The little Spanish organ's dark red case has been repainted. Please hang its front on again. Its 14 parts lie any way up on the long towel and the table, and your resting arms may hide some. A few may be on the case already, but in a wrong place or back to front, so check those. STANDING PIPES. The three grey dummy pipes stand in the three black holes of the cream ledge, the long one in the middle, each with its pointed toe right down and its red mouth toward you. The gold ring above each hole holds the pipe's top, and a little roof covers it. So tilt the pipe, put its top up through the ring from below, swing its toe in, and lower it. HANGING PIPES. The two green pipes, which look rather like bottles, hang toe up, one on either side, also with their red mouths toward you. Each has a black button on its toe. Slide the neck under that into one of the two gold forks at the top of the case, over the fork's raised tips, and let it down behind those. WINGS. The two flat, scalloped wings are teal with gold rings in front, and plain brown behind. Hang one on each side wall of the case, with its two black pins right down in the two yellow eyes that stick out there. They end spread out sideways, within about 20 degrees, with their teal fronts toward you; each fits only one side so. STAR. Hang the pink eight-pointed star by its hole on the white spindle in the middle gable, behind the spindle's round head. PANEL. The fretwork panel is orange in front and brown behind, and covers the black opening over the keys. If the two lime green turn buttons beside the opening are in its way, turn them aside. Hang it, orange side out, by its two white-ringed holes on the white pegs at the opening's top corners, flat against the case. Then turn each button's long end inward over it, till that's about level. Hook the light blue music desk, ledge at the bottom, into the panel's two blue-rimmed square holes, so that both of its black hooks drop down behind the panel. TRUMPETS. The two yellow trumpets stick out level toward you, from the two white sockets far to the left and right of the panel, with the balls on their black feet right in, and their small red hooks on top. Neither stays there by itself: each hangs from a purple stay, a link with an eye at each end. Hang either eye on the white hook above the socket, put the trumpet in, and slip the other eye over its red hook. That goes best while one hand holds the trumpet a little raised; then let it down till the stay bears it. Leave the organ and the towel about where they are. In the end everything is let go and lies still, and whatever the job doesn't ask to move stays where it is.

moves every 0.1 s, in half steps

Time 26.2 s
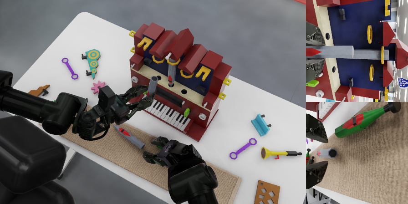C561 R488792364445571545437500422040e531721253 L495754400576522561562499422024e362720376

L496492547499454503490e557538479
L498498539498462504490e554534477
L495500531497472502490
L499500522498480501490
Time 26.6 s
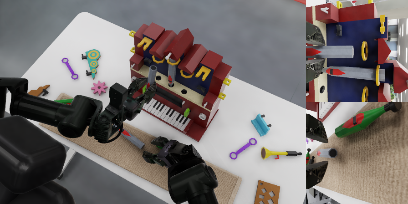C561 R488792364445571545437500422040e531721253 L494752410555523581583499444024e374726373

L496504512499490503490
L498504501
hold
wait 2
L508500509502500499490
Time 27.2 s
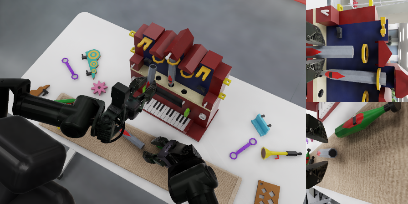C561 R488792364445571545437500422040e531721253 L494752411552524582584500446024e376727373

L517498520
L524496528502502496490
L525492529504502495490
L511494519
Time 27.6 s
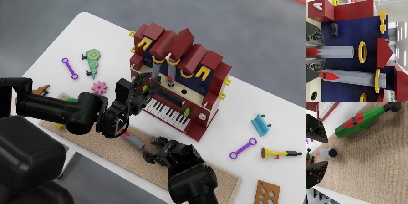C561 R488792364445571545437500422040e531721253 L498752415553522582584499445024e378726373

L504494507
L505488504
L506480506
L506474506503500498490
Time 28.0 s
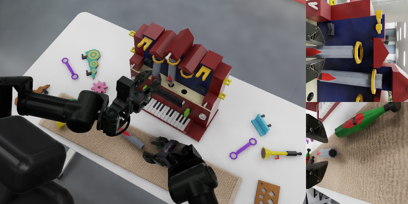C561 R488792364445571545437500422040e531721253 L498750416553521582584499445024e378726373

L506472506e499502498
L504472507503500498490e498504497
L505470504504500495490
L505472504505502497490
